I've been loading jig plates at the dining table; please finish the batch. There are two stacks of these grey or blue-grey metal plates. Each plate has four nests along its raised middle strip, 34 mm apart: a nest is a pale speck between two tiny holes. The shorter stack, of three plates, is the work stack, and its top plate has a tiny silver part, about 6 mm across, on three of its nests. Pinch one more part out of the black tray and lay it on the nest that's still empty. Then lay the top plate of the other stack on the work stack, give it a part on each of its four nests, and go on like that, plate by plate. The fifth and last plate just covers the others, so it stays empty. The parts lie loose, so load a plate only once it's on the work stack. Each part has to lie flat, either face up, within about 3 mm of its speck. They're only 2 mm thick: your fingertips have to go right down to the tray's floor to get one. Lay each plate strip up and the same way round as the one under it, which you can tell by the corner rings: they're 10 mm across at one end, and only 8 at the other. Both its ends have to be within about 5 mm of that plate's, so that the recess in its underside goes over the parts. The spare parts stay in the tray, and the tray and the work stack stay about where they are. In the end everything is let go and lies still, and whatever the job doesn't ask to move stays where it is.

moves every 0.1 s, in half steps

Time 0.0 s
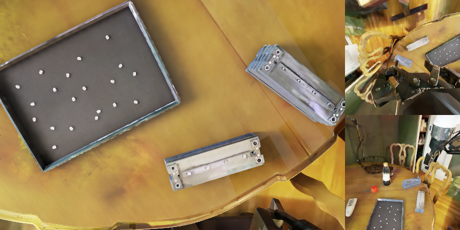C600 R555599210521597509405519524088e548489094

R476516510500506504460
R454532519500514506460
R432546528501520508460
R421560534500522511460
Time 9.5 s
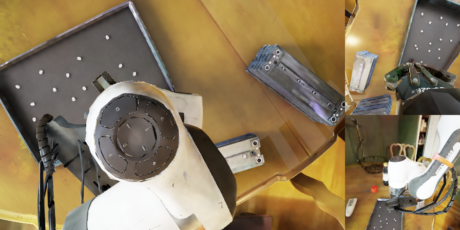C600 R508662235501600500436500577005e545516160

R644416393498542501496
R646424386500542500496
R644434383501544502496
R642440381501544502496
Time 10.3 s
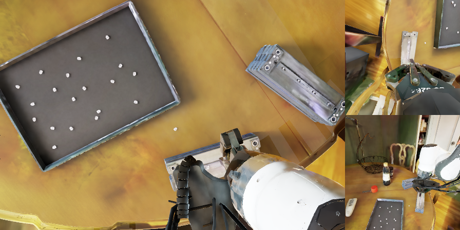C600 R547655213501600499470501595000e555500142

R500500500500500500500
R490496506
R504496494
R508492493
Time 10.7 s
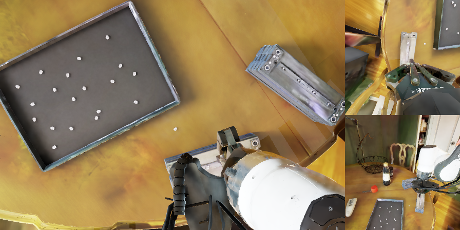C600 R545656214500600499469501595000e555501144

R507490495
R507490495
R505490496
R499478498500484500522
R492468501500468500522
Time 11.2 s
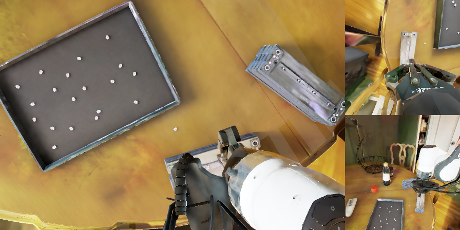C600 R545655215500600499467501594009e555501143

R484466502500454500518
R481470501499446498508
R481476501497442499500
R481482501497442499500
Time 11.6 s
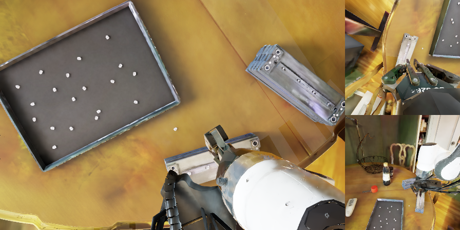C600 R542652216500600501446500584022e555500142

R481488501497440499500
R484490502497440499500
R482494503497440499500
R482496503497440499500
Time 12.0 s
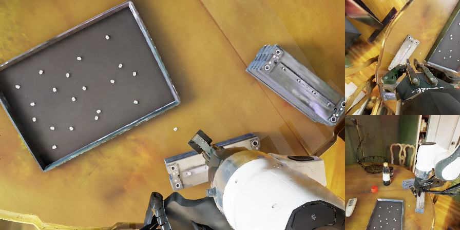C600 R539651217500600501425500566022e555500141

R481500506497440499500
R479502506496440500500
R479508506496440500500
R478510509496440500500
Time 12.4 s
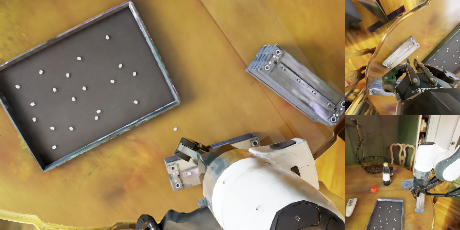C600 R536651218501600502409500542022e555500142

R478516509496440500500
R476518510496440500500
R476520510496440500500
R477522512496440500500
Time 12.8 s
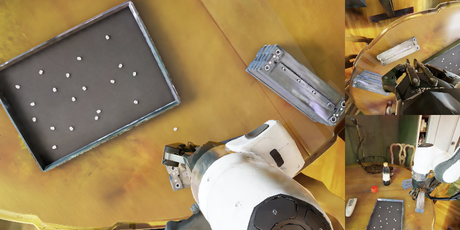C600 R533652219501600502401501515022e556501144

R477526512496440502500
R475530512496440502500
R477544512496444502500
R477552512496452502500
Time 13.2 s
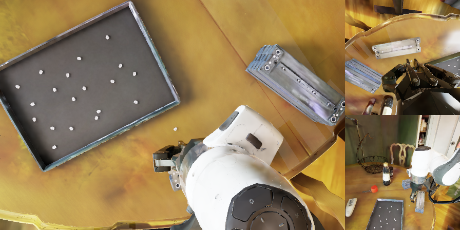C600 R530656220502600501401502489022e557504148

R479554511499458503500
R481552517499472503500
R486544519499482503500
R489536520501488502500
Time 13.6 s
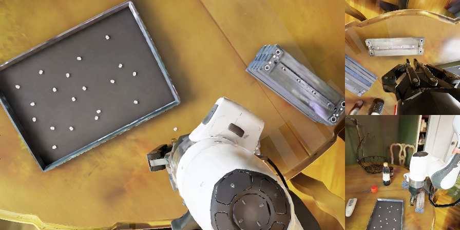C600 R528662220501600500403501477022e558508154

R489530520501490502500
R488526518501492502500
R490524517501494502500
R490522517501494502500
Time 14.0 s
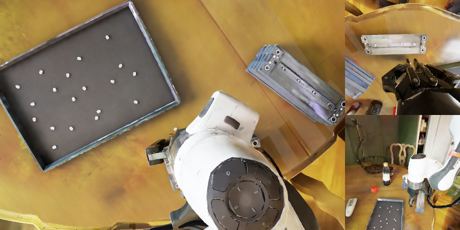C600 R528665222501600500403500476022e559511156

R492522516502494499500
R491518515502494499500
R491514510
R490510508
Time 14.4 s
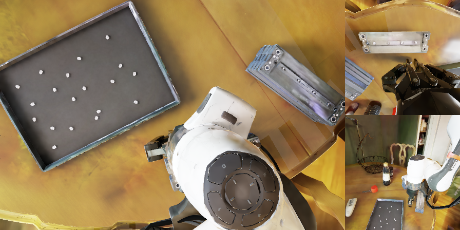C600 R528666223501600500403501475022e558512158

R492508507
R492508506
R492508506
R493506503
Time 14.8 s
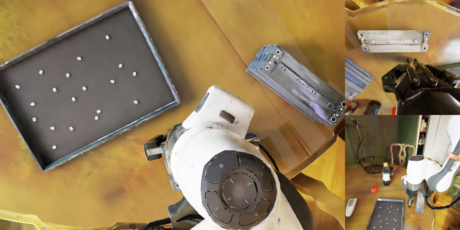C600 R527667224501600500403501474022e558513158

R494506502
hold
hold
hold
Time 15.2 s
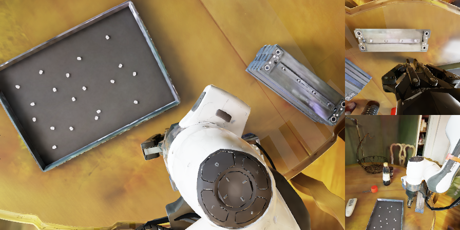C600 R527668224501600500404501474022e557513159

R503500501
R502502499
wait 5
R500500500500500500478
R500500500500500500478
R500500500500500500482
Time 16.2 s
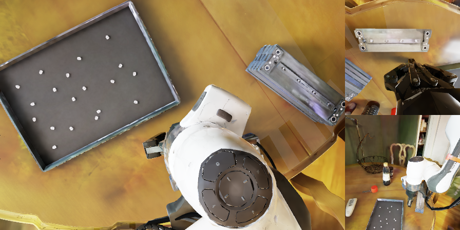C600 R527668224501600501404501474004e557513159

R500500500500500500493
hold
hold
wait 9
R499498498498500501522
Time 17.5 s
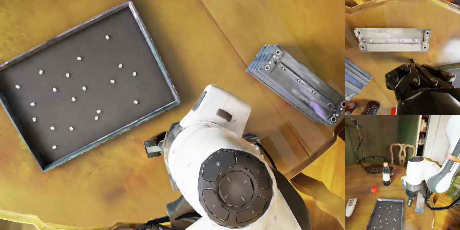C600 R527668224501600501404501474002e557513159

R499496498498500501522
R499488498498500501518
R501478497498500501508
R506464489
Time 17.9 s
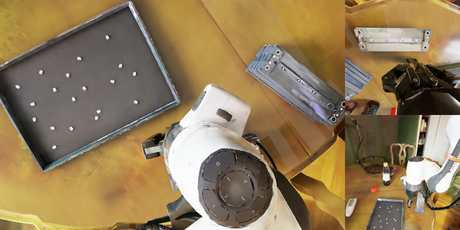C600 R527668224501600501404501473022e557513159

R511452480
R511462485
R510476487
R505488491
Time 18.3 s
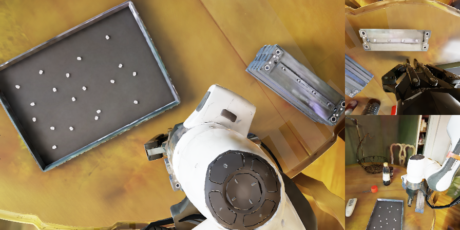C600 R528666224501600501404501473022e558512158

R502496495
R502500499
R502504499
R500508504
R499508509
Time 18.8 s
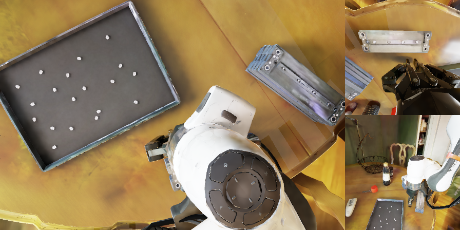C600 R528667223501600500404500473022e558513158

R498504512
R496500512
R496498512
R496496510
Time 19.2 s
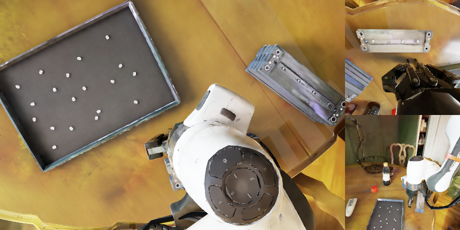C600 R528668224500600500404500473022e558513159

R497496510
R500496504
hold
hold
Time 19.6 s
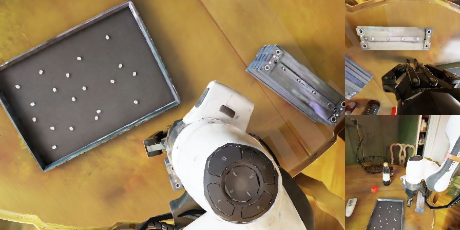C600 R528668225500600500404500473022e558513159

hold
R501504497
R501506497
R499506498
R499504498
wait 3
R499490503
R499480503
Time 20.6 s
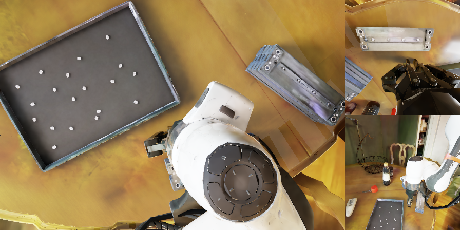C600 R528668225500600500404500473022e558514159

R502466499
R506452493
R504464494
R507478495
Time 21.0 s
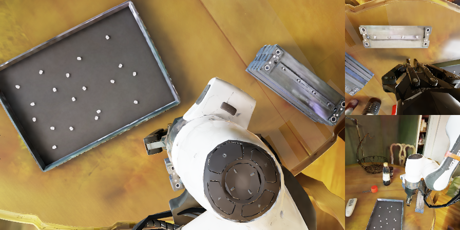C600 R527665227501600501403501474022e558513158

R507494495
R504504494
R504508498
R503512501
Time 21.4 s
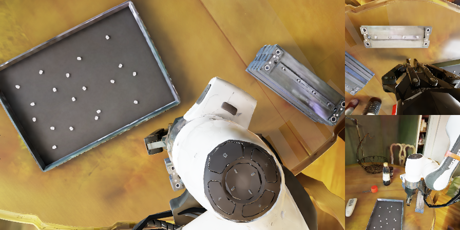C600 R528665226501600500403501474022e558513158

R502514504
R499514509
R499512507
R499508507
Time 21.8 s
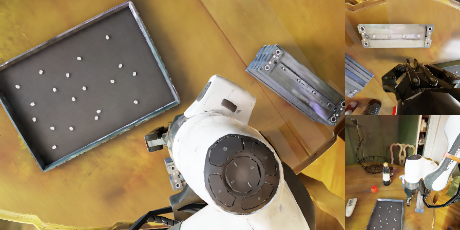C600 R528667227501600500403501474022e558514159

R500504504
hold
hold
hold
R500504500
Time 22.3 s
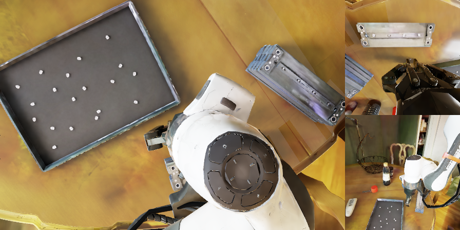C600 R528667227501600500403500474022e558514160

R500506500
R500506500
R500504500
R499504503
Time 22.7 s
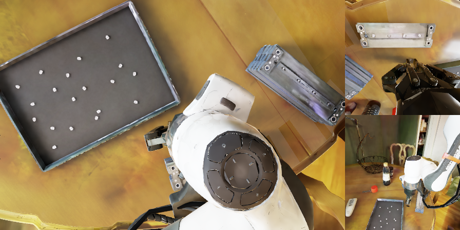C600 R528668227501600499403501474022e558515160

hold
hold
hold
hold
hold
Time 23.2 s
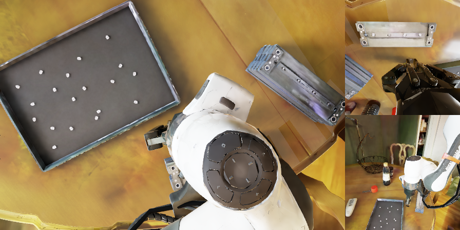C600 R528668227501600500404501473022e558515160

R500500500500500500478
R500500500500500500478
R501500497500500500482
R501500497500500500493
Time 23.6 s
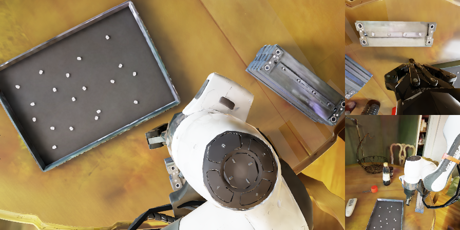C600 R528668228501600500404501473005e558515160

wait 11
R501492497
R501484497
R501470497
R501456497
R509436490500516500496
R516420481500532500496
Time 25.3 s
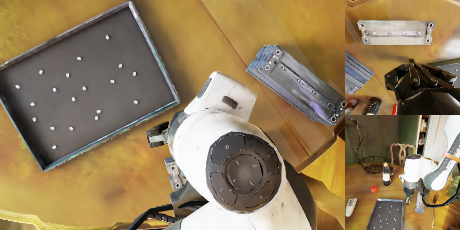C600 R528665229500600501403500476005e558513159

R525422470497546499496
R528428463497554499496
R527440456497558499496
R527450454496560500496
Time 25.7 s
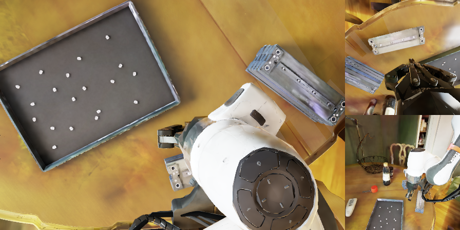C600 R531658226500600502400500499005e558507152

R529456456496562500496
R531460459496562500496
R532462461497562499496
R532464461497562499496
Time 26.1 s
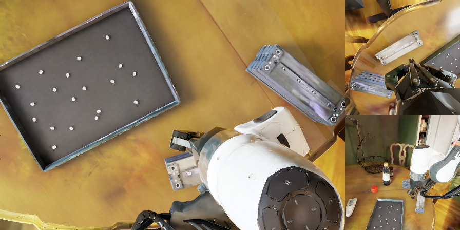C600 R536655222500600501404499527005e557504148

R530466462497562499496
R526466463497562499496
R524468464497562499496
R522468463499562498496
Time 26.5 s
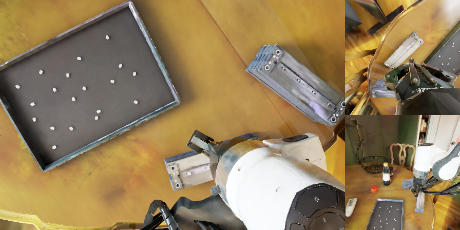C600 R541653219500600500416500554005e557501144

R522470463499562498496
R522472463499562498496
R520472464500562500496
R520474464500562500496
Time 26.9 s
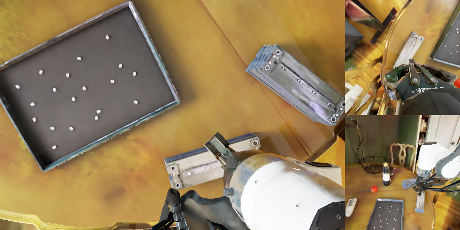C600 R545651215501600500435501576005e556499140

R519478466500562500496
R519480466500562500496
R518488469501562502496
R518494469501560502496
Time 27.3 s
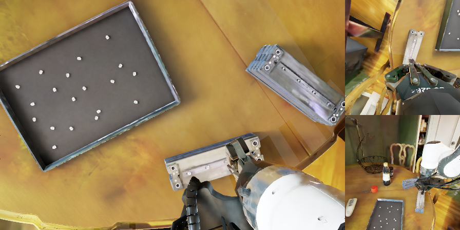C600 R549651211501600499459501591005e556498138

R509506481501544502496
R501516493500528500496
R493518503500516500496
R489520509500510500496
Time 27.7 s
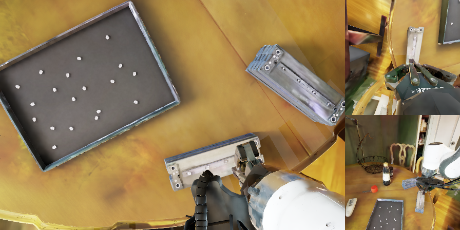C600 R551653209501600500471501596005e556498138

R490516508500506500496
R493510509
R494504511
R494500511
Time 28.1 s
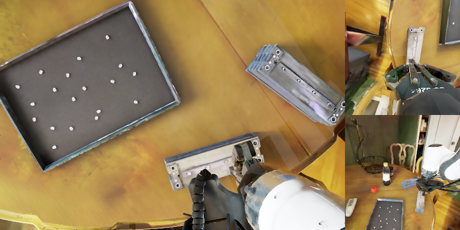C600 R551654209501600500472500596005e556499140

R494500511
R495500509
R498502505
hold
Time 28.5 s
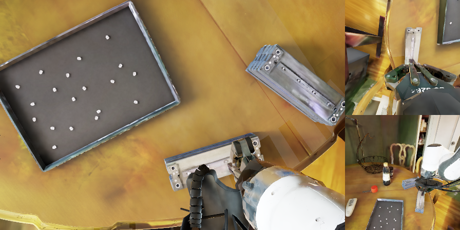C600 R550654211501600500473500596005e556499140

hold
hold
R500498496
R501498497
